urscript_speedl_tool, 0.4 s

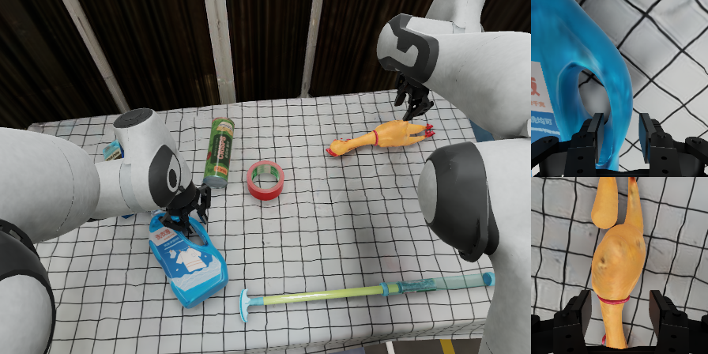R 361 692 607, 0 100 0, 25 0 -97, 45. L -166 777 323, 18 96 -19, 72 0 69, 28. Camera 851, 0 87 50, 100 0 0

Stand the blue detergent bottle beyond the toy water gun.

speedl(in_tool([0.000, 0.000, 0.000, 0.00, 0.00, 0.00]), a=5) # right
rq_move(121) # right
speedl(in_tool([0.008, 0.001, 0.042, 0.00, 0.00, 0.00]), a=5) # left
rq_move(171) # left
